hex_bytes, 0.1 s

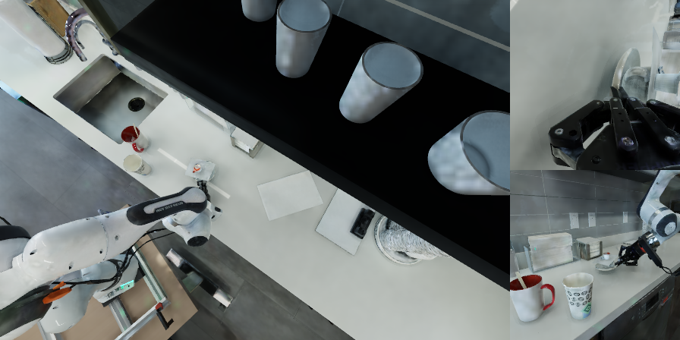R -246 941 232, -14 62 77, -7 -79 61, 5. Camera 982, 0 95 30, 100 0 0

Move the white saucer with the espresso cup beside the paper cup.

89883C8568038417CBFF7
